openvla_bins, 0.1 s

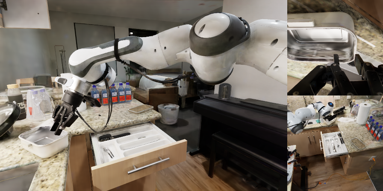R -345 138 549, -40 90 -16, 80 26 -54, 31. Camera 344, -2 -97 -22

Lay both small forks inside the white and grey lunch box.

138 128 134 127 151 125 93
